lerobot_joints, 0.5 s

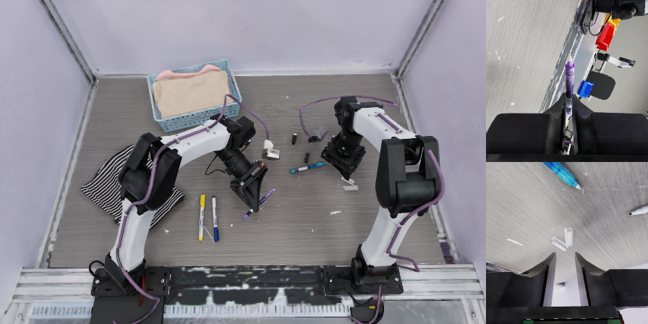R joints 4 107 74 -59 0 -49, 306 -310 56, -3 0 -100, 80 -60 -2, 32. L joints -40 124 93 -67 60 10, 177 -28 114, -61 -61 -50, -35 -36 86, 8. Camera -159 -9 949, 49 1 -87, 0 -100 -2
{"right_j1.pos": 3.6, "right_j2.pos": 106.9, "right_j3.pos": 73.8, "right_j4.pos": -59.1, "right_j5.pos": 0.1, "right_j6.pos": -49.1, "right_grip.pos": 37, "left_j1.pos": -39.8, "left_j2.pos": 124.2, "left_j3.pos": 92.6, "left_j4.pos": -67.4, "left_j5.pos": 59.8, "left_j6.pos": 10.3, "left_grip.pos": 9}

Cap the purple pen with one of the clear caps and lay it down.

{"right_j1.pos": 4.3, "right_j2.pos": 108.0, "right_j3.pos": 73.5, "right_j4.pos": -56.6, "right_j5.pos": 0.4, "right_j6.pos": -49.3, "right_grip.pos": 38, "left_j1.pos": -39.8, "left_j2.pos": 124.2, "left_j3.pos": 92.6, "left_j4.pos": -67.4, "left_j5.pos": 59.8, "left_j6.pos": 10.3, "left_grip.pos": 0}
